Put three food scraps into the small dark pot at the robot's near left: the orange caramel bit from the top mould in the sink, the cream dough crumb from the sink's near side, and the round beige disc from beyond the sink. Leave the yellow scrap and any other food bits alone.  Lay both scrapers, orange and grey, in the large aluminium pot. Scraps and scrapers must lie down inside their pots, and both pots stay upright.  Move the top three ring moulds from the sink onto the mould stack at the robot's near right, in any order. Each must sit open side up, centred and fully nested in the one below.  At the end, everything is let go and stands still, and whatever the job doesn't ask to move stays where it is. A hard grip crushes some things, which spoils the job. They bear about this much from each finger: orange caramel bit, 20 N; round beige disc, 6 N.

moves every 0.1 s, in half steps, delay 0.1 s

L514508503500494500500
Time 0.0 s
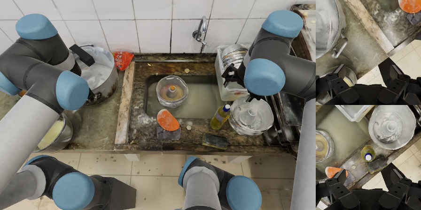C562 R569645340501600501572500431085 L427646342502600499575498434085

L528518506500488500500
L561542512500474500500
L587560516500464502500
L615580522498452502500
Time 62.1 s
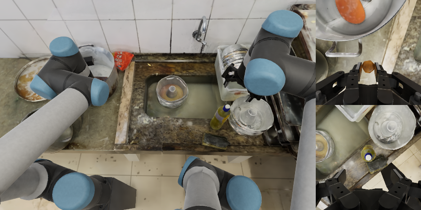C562 R569645340501600501572500431084 L420676358500600501599500517026

R454540549500492500482 L354490434500526500500
R437558570500490500500 L352492433498526500500
R417576592498488500500 L354510434498528500500
R411580598498486500500 L356524432498530500500
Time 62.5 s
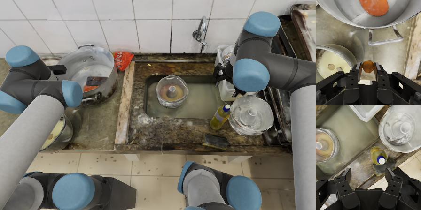C562 R559654352501600502576500435065 L390674344500600501600500499026

R405584602498484500500 L368560439498528500500
R407584602500484500500 L380586443498524500500
R406582604500486500500 L411626458498514500500
R408580604500486500500 L434642467
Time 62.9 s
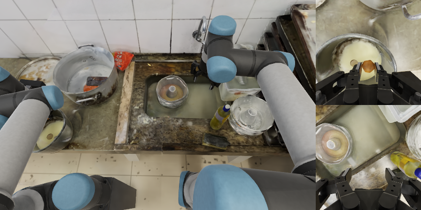C562 R541669370501600501582500443065 L368687335500600501599500483026

R406580604500486500500 L465654481
R406582604500484500500 L481650487
R411592598500484500500 L496620494
R419602593500484502500 L500588494
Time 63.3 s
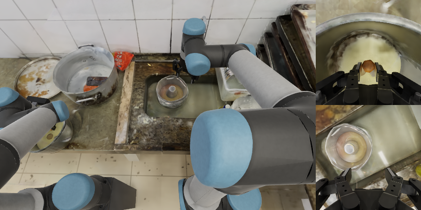C562 R525684388500600500587500451065 L363712333500600501599500483026

R439620570500490502500 L502544496
R454632551 L502522494
R478612525 L502506494500498500510
R489588511 L502506494500498500510
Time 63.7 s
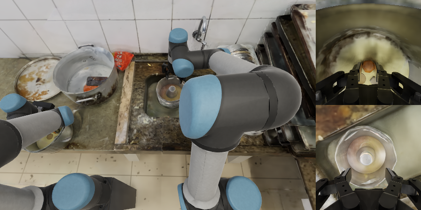C562 R516704398500600500589501455065 L363717333500600500599500483026

R498544500 L500504496500500500509
R498522498
R498504498
hold
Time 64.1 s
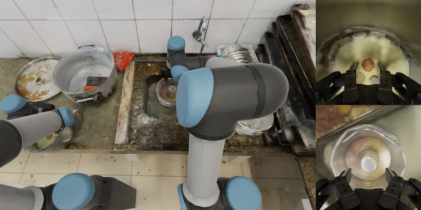C562 R516711399500600501589501455065 L363718332500600500599500483035

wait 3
R498524498 L500484500
R498546498 L500468500
R498564498 L500432502
R498566498 L500410502
